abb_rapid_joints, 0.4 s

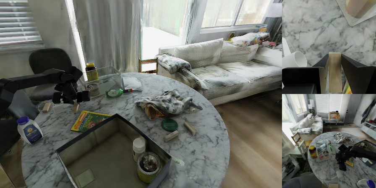R joints 14 144 127 -54 -13 -29, 537 170 43, 26 29 -92, 71 -71 -2, 20. Camera 223 -507 562, 68 46 -57, 57 -82 1
MoveAbsJ [13.7,143.8,127.5,-54.5,-12.6,-28.7], vmax, fine, tool0;
g_MoveTo 20.4;

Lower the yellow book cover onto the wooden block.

MoveAbsJ [13.6,143.4,129.1,-56.4,-12.7,-28.7], vmax, fine, tool0;
g_MoveTo 13.5;
